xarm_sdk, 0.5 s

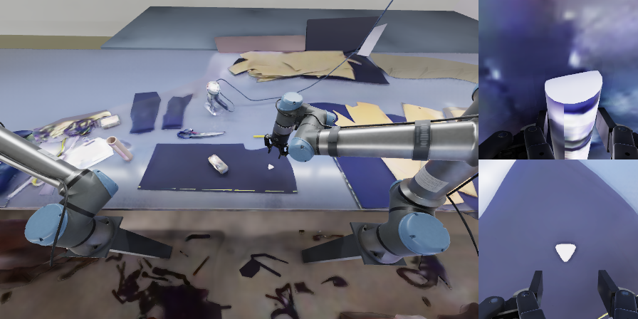R 379 -188 121, -1 0 -100, -58 -82 1, 54. L 305 1299 51, -35 14 -93, -6 -99 -12, 49. Camera -112 -14 770, 57 1 -82, 2 -100 1
right.set_servo_cartesian([378.6, -188.1, 121.3, 179.7, 0.3, -35.4])
right.set_gripper_position(521)
left.set_servo_cartesian([304.9, 1298.9, 51.1, -172.3, 20.9, -0.7])
left.set_gripper_position(471)

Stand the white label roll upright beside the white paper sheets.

right.set_servo_cartesian([378.4, -188.2, 121.0, 179.6, 0.3, -35.4])
left.set_servo_cartesian([305.0, 1284.5, 133.7, -173.9, 19.1, -2.7])
left.set_gripper_position(76)
